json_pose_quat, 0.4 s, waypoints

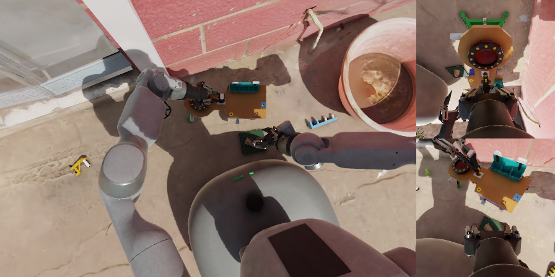R 319 -108 131, 31 24 -92, 27 -95 -16, 66. L 498 -12 166, -24 -71 -67, 95 -32 0, 16. Camera 312 99 1142, 5 -2 -100, -32 -95 0
{"right": {"position": [0.319, -0.108, 0.131], "rotation": [0.104, -0.973, -0.118, -0.171], "gripper": 0.066}, "left": {"position": [0.498, -0.012, 0.166], "rotation": [0.238, 0.743, 0.530, -0.333], "gripper": 0.016}}

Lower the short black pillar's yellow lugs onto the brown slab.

{"left": {"position": [0.497, -0.012, 0.161], "rotation": [0.232, 0.745, 0.528, -0.336], "gripper": 0.000}}
